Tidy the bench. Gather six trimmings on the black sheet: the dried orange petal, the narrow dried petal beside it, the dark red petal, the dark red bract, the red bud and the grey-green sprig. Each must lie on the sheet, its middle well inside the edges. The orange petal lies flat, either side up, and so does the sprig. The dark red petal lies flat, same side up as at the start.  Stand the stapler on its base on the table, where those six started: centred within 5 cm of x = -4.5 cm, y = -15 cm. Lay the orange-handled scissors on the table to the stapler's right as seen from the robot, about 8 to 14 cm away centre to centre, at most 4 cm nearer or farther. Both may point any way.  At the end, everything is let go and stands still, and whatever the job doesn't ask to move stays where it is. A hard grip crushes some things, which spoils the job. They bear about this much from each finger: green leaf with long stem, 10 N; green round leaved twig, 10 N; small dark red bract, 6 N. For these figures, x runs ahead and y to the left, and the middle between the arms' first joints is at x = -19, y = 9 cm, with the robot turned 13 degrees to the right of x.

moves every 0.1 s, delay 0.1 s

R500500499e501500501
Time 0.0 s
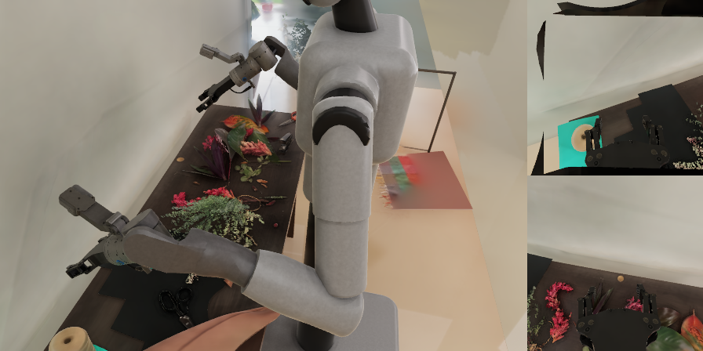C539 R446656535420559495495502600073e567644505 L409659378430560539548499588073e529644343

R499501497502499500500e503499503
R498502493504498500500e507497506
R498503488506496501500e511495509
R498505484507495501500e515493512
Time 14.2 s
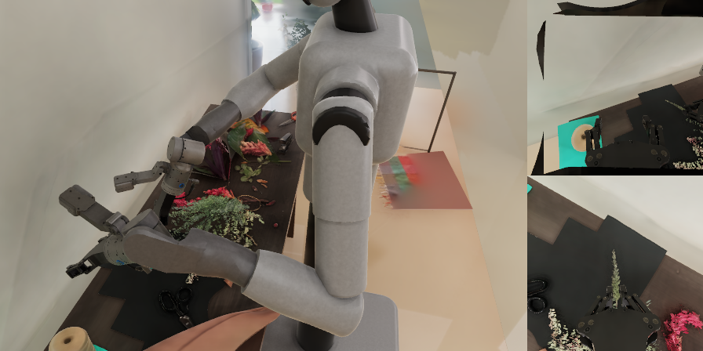C539 R425698432457589485466500594014e503622503 L409659378430560539548499588073e529644343

R500521489500498499500
R500517492
R500511495
R500510496
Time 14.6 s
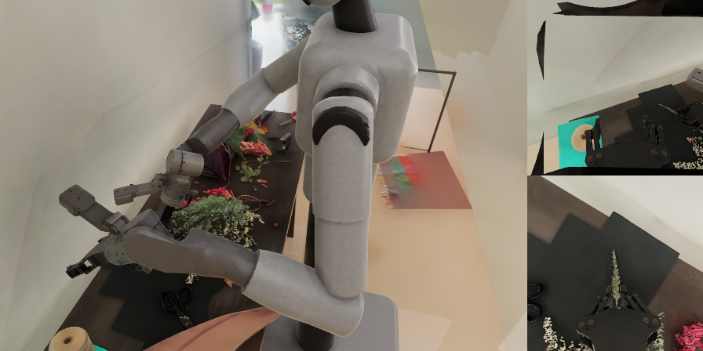C539 R424705429458589484464500593014e502622499 L409659378430560539548499588073e529644343

R500509496
R501509497
R501507497
R500507498
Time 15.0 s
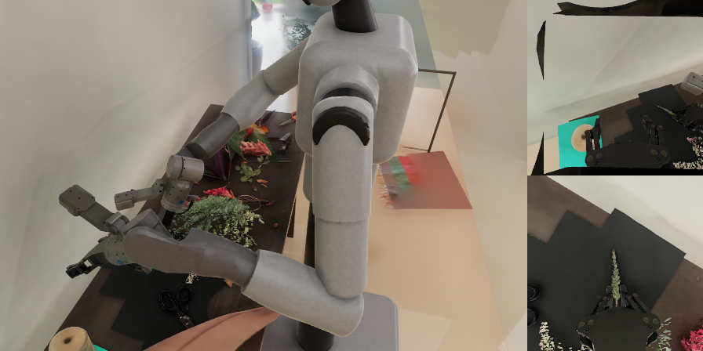C539 R424709428458589484464500593014e502623496 L409659378430560539548499588073e529644343

R500507497
R501507497
R501505497
R500502498
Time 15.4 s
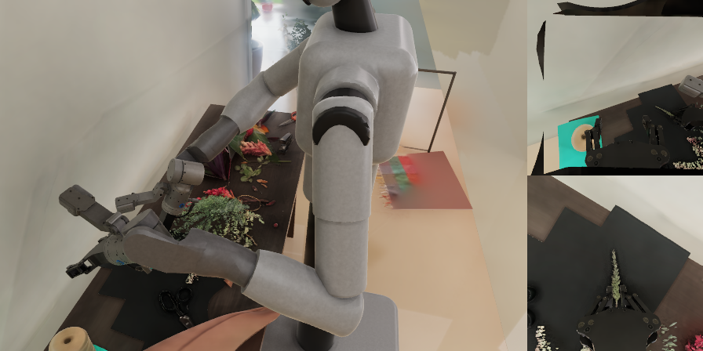C539 R424711428458589484464500593014e502623495 L409659378430560539548499588073e529644343

hold
R500500498
R500500498
hold
hold
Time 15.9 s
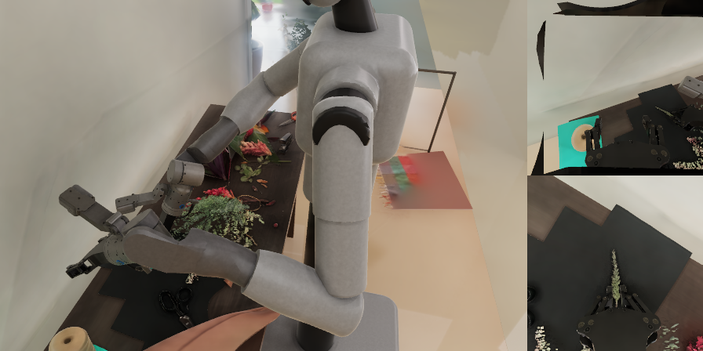C539 R424711428458589484464500593014e502623495 L409659378430560539548499588073e529644343

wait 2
R500501500
R500502500
R500503500
R501504500
R501504500
R501504500
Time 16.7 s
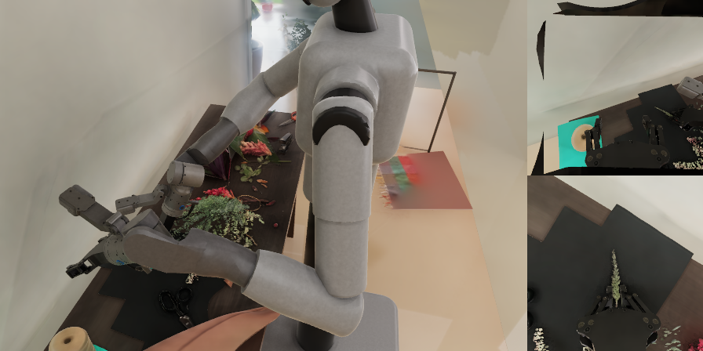C539 R424713428458589484464500593014e502623494 L409659378430560539548499588073e529644343

R501504500
R500500500
R500500500
hold
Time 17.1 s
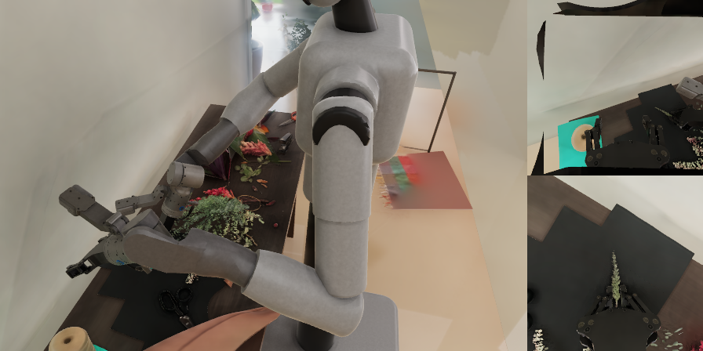C539 R424713428457589484464500593014e502623494 L409659378430560539548499588073e529644343

hold
hold
hold
R500499500500500500514
R500498500500500500509
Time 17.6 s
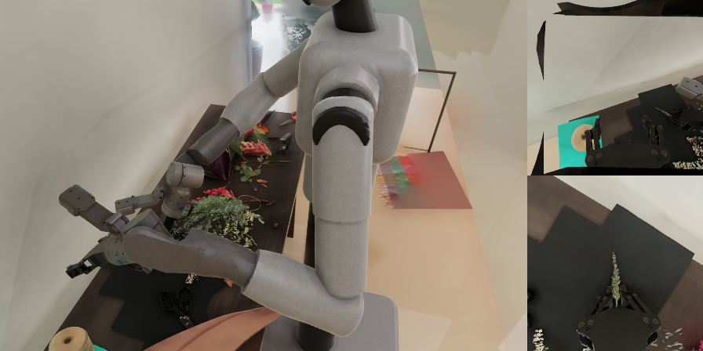C539 R424713427458589484464500593017e502623494 L409659378430560539548499588073e529644343

R500497500500500501506
R499496501
R499487503
R499479504
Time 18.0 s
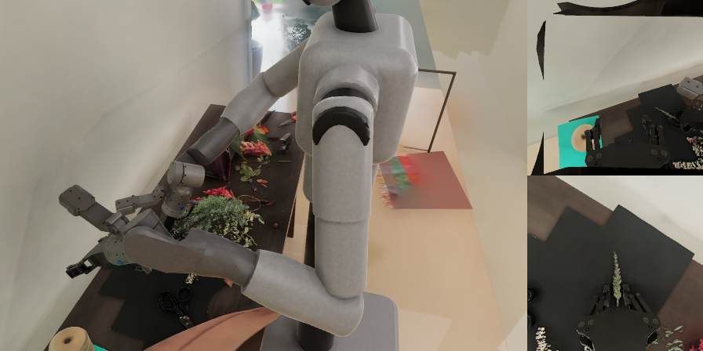C539 R424711427458589484464500593024e502623496 L409659378430560539548499588073e529644343

R499468509500497500500
R500462514500494500500
R500458523501488501500
R503459526501483501500
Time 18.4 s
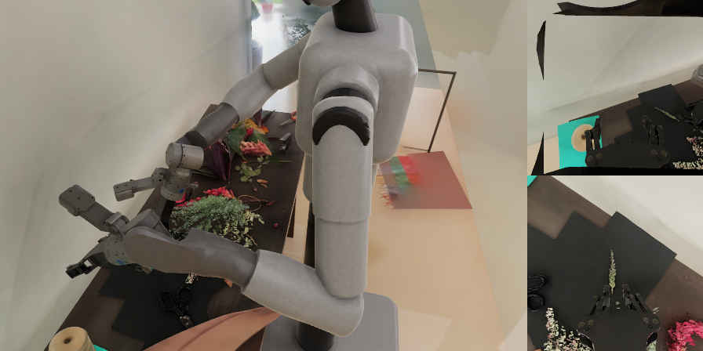C539 R426697432461590480454500589024e501617506 L409659378430560539548499588073e529644343

R504462533501481502493
R506465535501481502493
R508469538502481501495
R511470538502481501500
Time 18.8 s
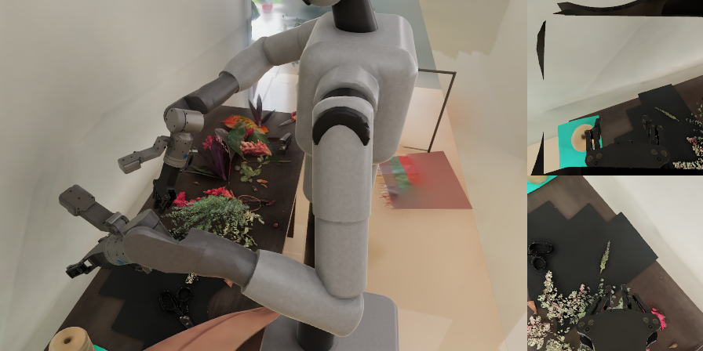C539 R430684444468590469431500572017e502604523 L409659378430560539548499588073e529644343

R512477538502483501500
R512482535502485501500
R510488527502488501500
R513492527501488501500
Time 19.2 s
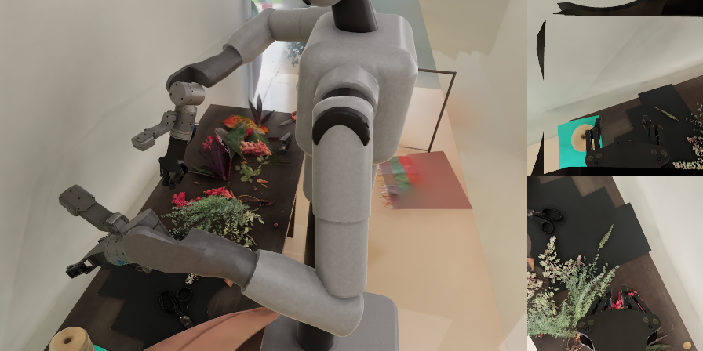C539 R435677456474590465418498557017e505592533 L409659378430560539548499588073e529644343

R518496529501486500500
R515498528501488500500
R517500525501488500500
R521503527501486500500
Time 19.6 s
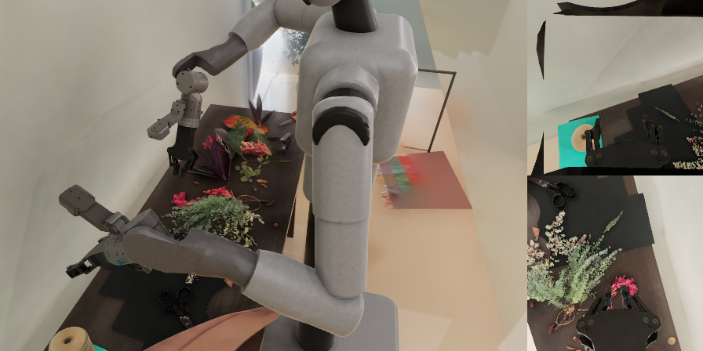C539 R441676466481590462409498540017e510584539 L409659378430560539548499588073e529644343

R519503524501488500500
R520504523501489500500
R525506523501486500500
R522506521501488500500
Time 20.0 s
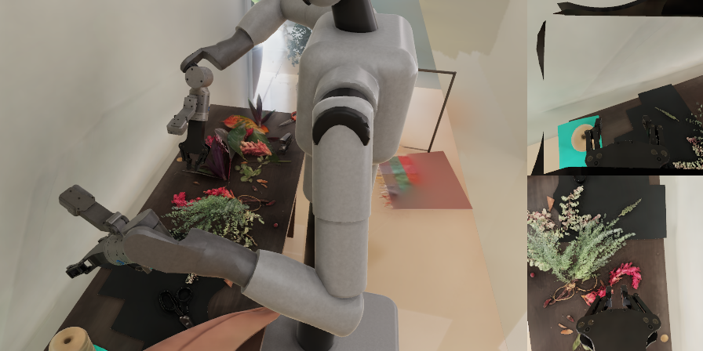C539 R451678476490591460402498519017e515580544 L409659378430560539548499588073e529644343

R523507519501488500500
R527508520501486500500
R524508518501488499500
R524508516500488499500
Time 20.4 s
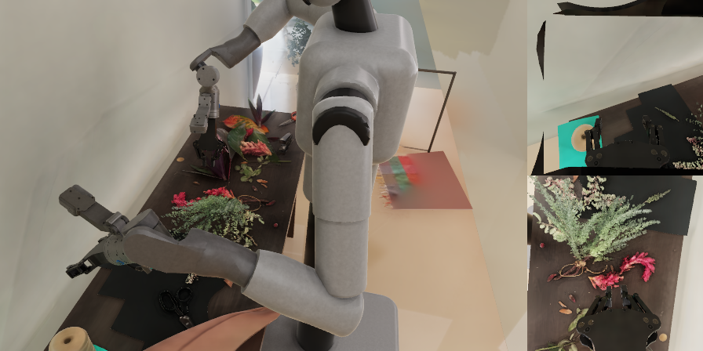C539 R460681483497592460400498503017e520579547 L409659378430560539548499588073e529644343

R528510517500486500500
R525510516501488500500
R526510513501488500500
R529511513501486500500
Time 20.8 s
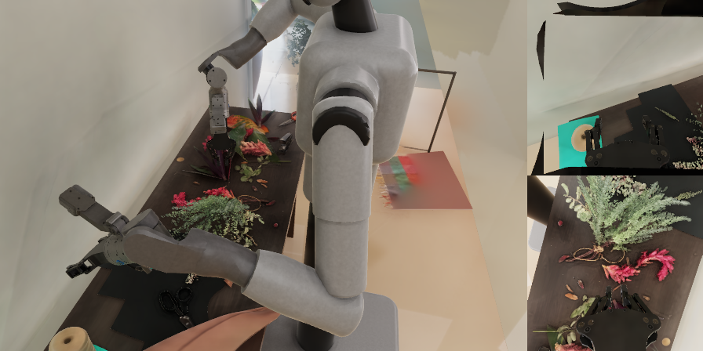C539 R471685489505592461402497482017e524578549 L409659378430560539548499588073e529644343

R527510512500488499500
R527511511500488499500e511506505
R530515512501486499500e511508504
R528514508500488499500
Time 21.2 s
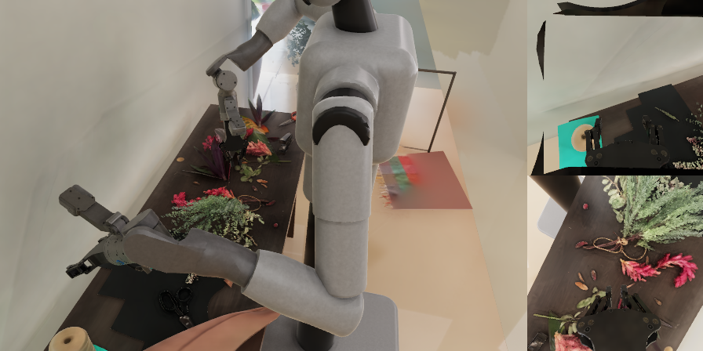C539 R482690495513593464407498463017e527579551 L409659378430560539548499588073e529644343

R527514507500488499500
R530518508500486499500
R527517506500488499500
R523517504500489499500
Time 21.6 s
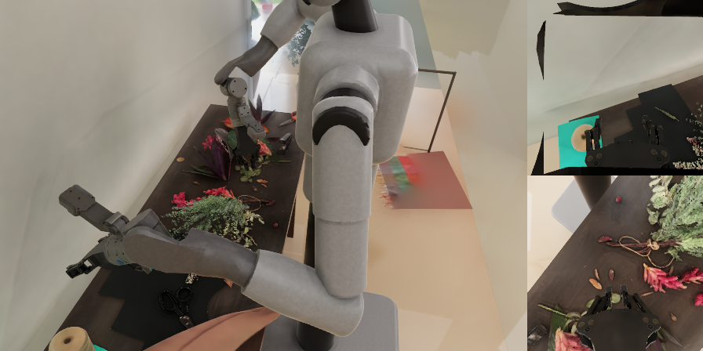C539 R491696498519593467414499449017e529581551 L409659378430560539548499588073e529644343

R519517503500490500500
R517516503500491499500
R514513502500493499500
R509509501500495500500e503509500
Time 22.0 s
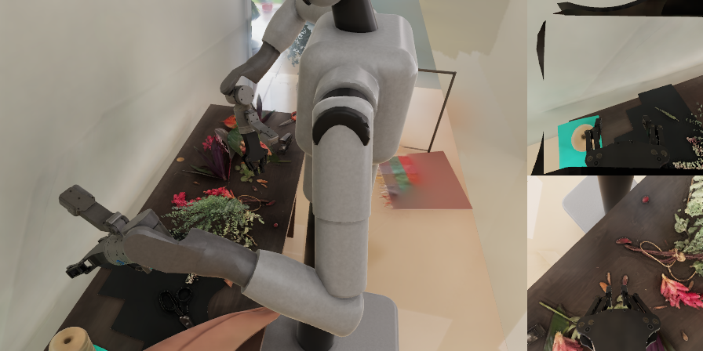C539 R497702500523593471422500438017e528583551 L409659378430560539548499588073e529644343

R506508500e503509500
R505508500
R504508500500499500500
R503507499
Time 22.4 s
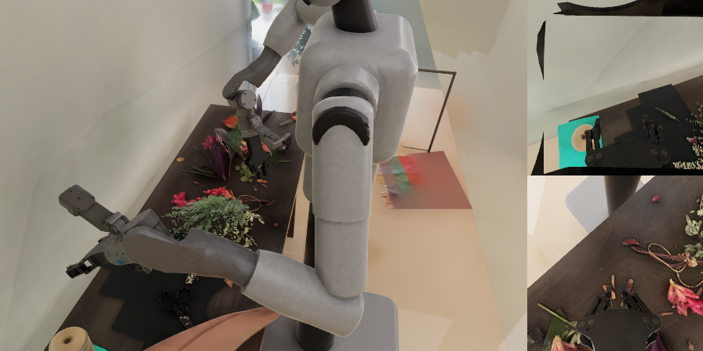C539 R499705500524593472424500435017e528585550 L409659378430560539548499588073e529644343

R503507499500498499500
R503507500
R504507500
R504505500
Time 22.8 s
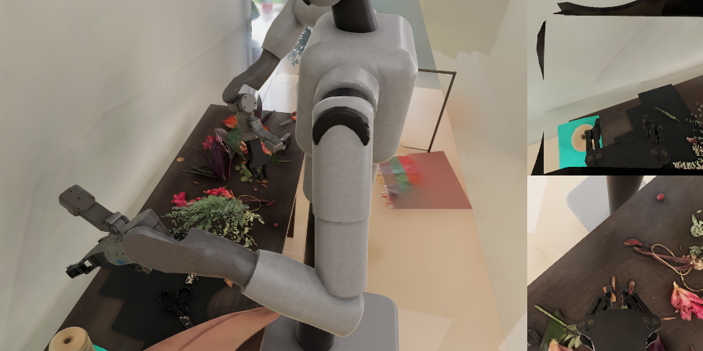C539 R500708500525593472425500434017e527587550 L409659378430560539548499588073e529644343

R503503500
hold
hold
hold
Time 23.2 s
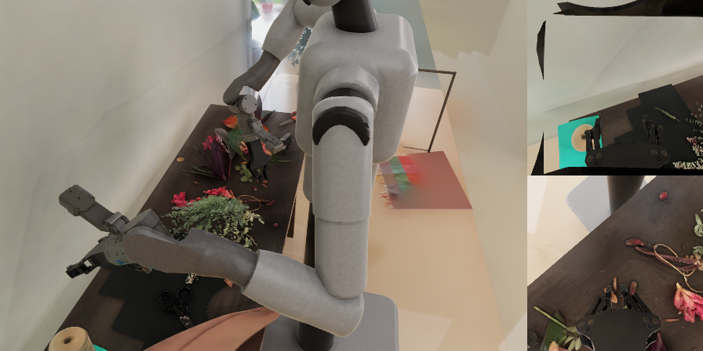C539 R501709500525593472425500434017e527587549 L409659378430560539548499588073e529644343

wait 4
R501502498
R502504497
R502505498
R502506499
R501506500
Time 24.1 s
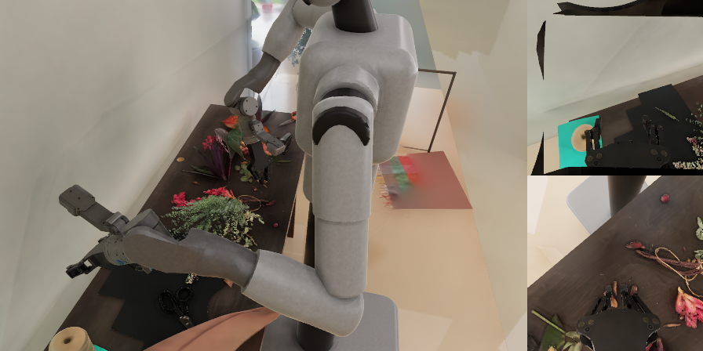C539 R501710499525593472425500433017e526588549 L409659378430560539548499588073e529644343

R501506500
R500506500
R501506500
R500506500e503506500
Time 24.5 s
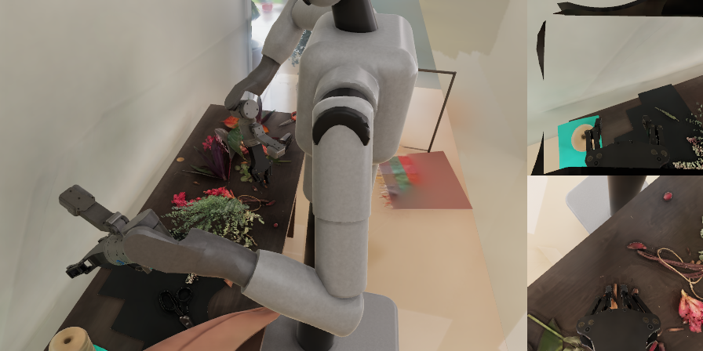C539 R502713499525593472425500433017e526590548 L409659378430560539548499588073e529644343

R500504500e503505500
R500502500
R500502502
R500502501
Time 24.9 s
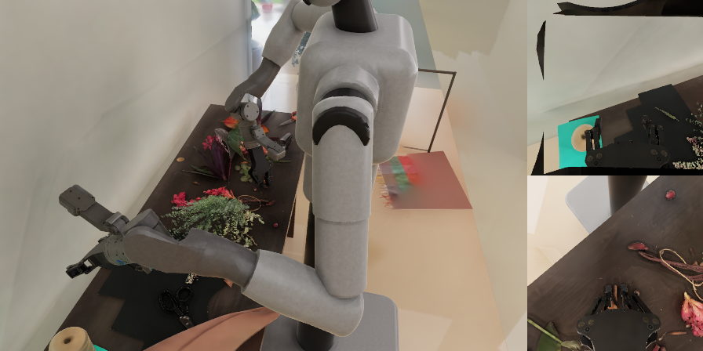C539 R502714499525593472425500433017e526591548 L409659378430560539548499588073e529644343

R500500500
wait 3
R500501500
R500502500
R500503500500500500489
R500504500500500500489
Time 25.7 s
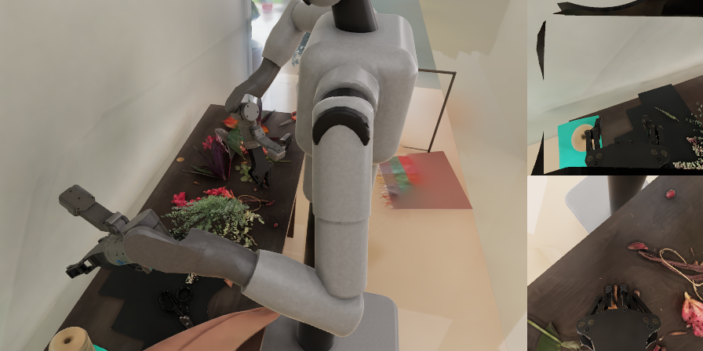C539 R502714498525593472425500434011e526591548 L409659378430560539548499588073e529644343

R501503502500500500495
R501501502
R501500502
R501499502
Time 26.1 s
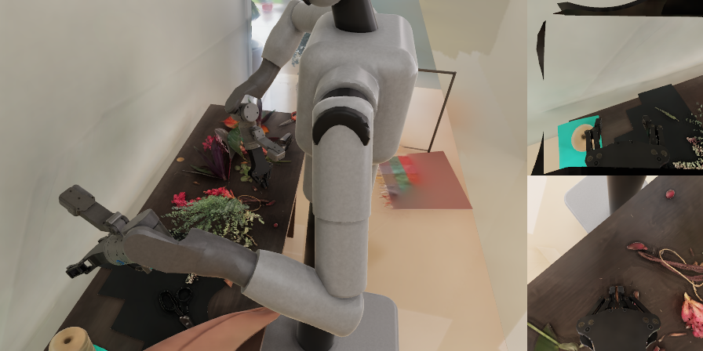C539 R502715498525593471426499433005e526592548 L409659378430560539548499588073e529644343

R501496502501500499506
R501493501
R499484500
R499476501
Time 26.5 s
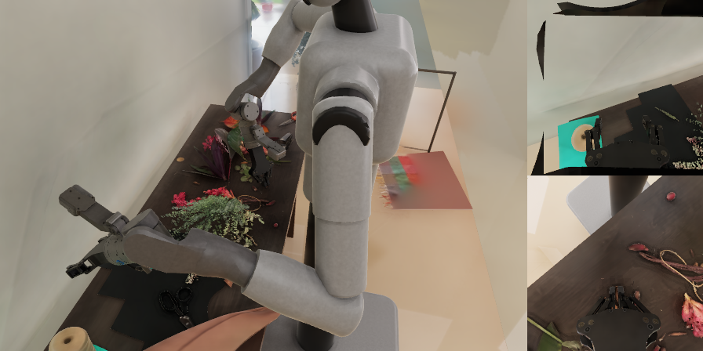C539 R503713498526592472426501433005e526591549 L409659378430560539548499588073e529644343

R497483501
R496493501
R498498501
R499498501
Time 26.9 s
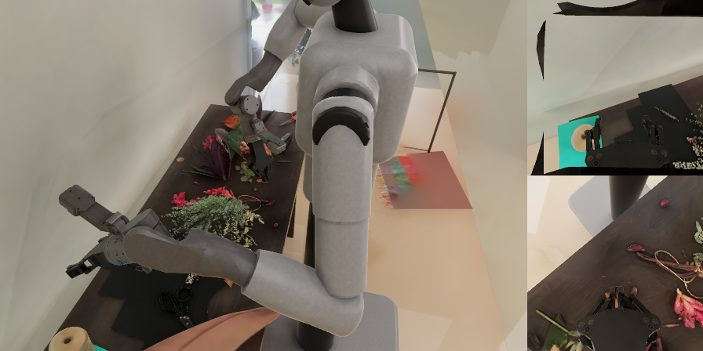C539 R502708499526593472425501433005e529587550 L409659378430560539548499588073e529644343

R499499500
R498499500
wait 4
R490487498499504501500
R481474496499507501500
R468466493499512501500
R460463489498516501500
R455464487498517502500
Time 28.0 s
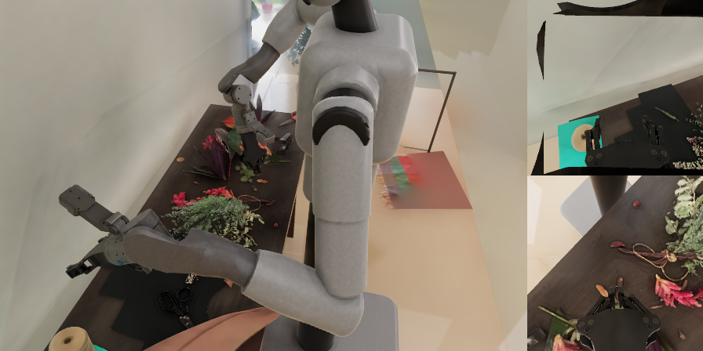C539 R493697496522592467417500444005e529584551 L409659378430560539548499588073e529644343

R454466485498517501500
R454468481498516501500
R454468479498516502500
R456468476498517501500e489501495
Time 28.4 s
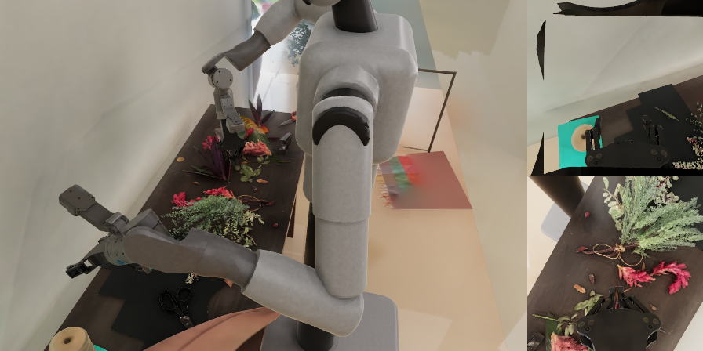C539 R475684489512591460405498467005e526582550 L409659378430560539548499588073e529644343

R457469474498517501500e488502494
R460470469497517501500
R461470468497517501500
R467475471498514502500
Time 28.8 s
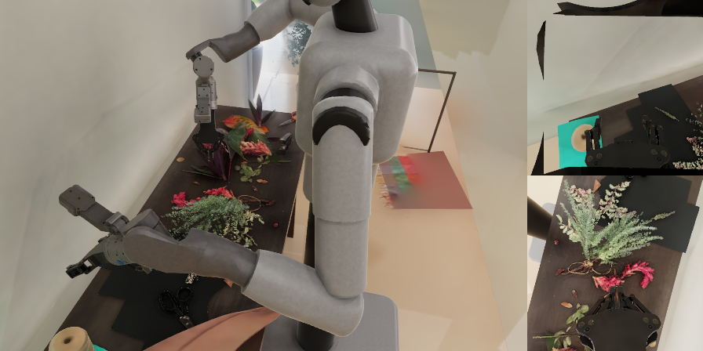C539 R456670476499589455400497496005e520581547 L409659378430560539548499588073e529644343

R473481474499511502500
R478484474498510501500
R485489482499506501500
R485498481499507500500
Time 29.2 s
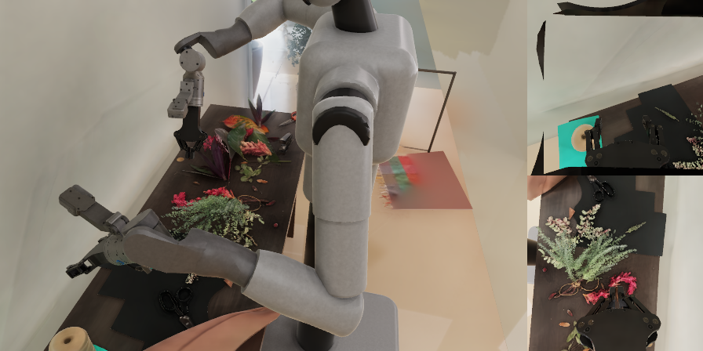C539 R448663468492589454401496510005e515581544 L409659378430560539548499588073e529644343

R482504475499510500500
R481507469498511500500
R489506480499507500500
R490510480499507500500
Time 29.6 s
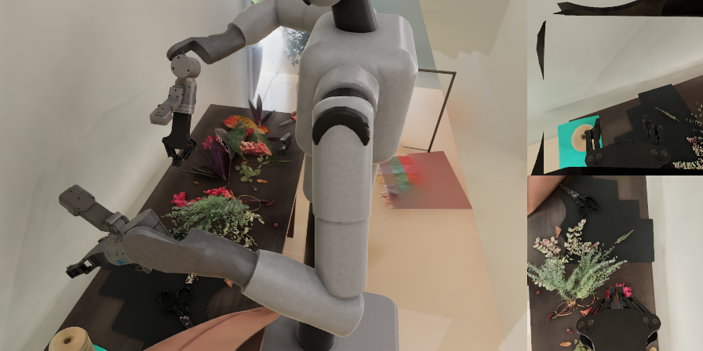C539 R440664458485588455403496524006e509586538 L409659378430560539548499588073e529644343

R486514475499509500500
R487517468498510500500
R492512479499507500500e493521487
R495514479499507499500
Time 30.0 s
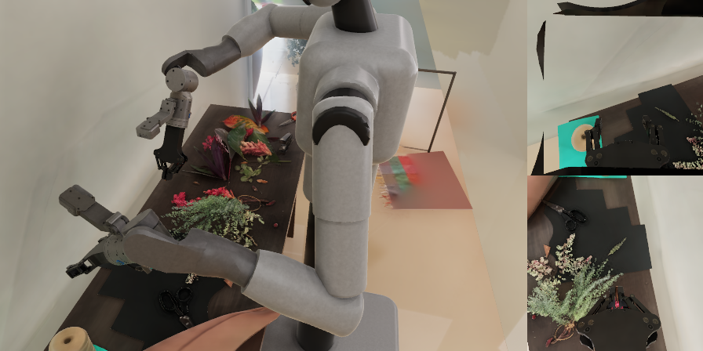C539 R435669448479587456407495536006e504593532 L409659378430560539548499588073e529644343

R490517474498510500500
R491520467497510500500
R495514478498507499500
R496515479499507499500
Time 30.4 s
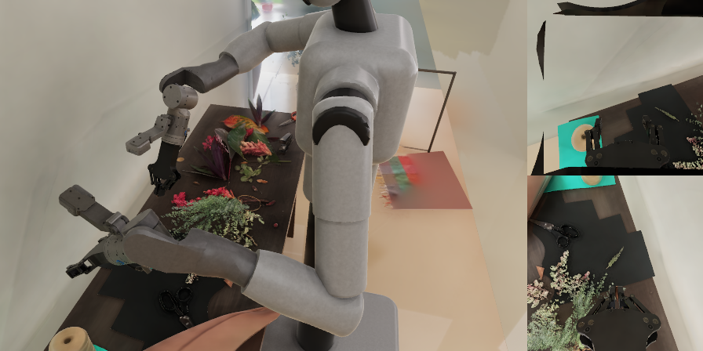C539 R431674438473586457412497548006e502602525 L409659378430560539548499588073e529644343

R492518476499510500500
R495522468498511499500
R498516478498507499500
R499518479498507499500e498514481
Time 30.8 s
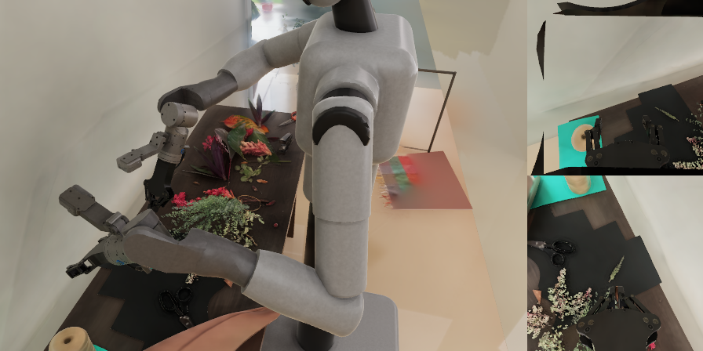C539 R428681429468585459419497559006e501611515 L409659378430560539548499588073e529644343

R494522477499510500500e498517475
R496526471499510500500
R499518479499507500500
R500520482498507499500
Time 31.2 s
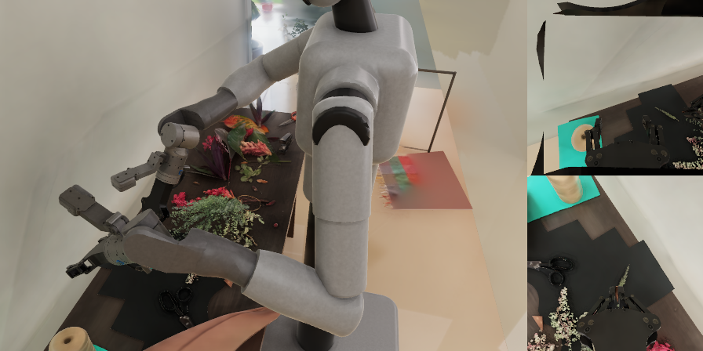C539 R425688421462585463427497568006e501617507 L409659378430560539548499588073e529644343

R497525480498510500500
R499531475498511499500
R502522482499507499500
R502520489499506499500
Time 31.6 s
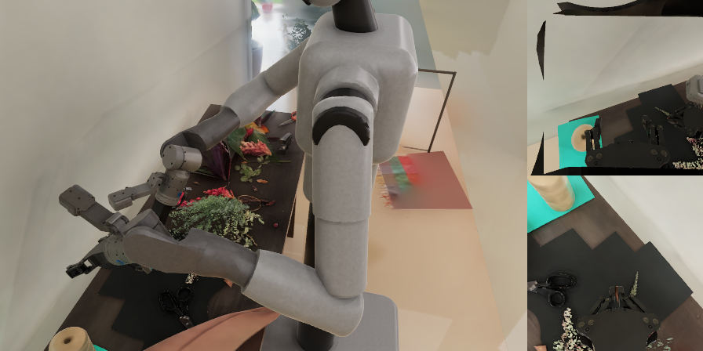C539 R424697413457584466437499577006e503624496 L409659378430560539548499588073e529644343

R499522491499506500500e502505484
R501523491499505500500e501504483
R501519494500504500500
R502514496501503499500
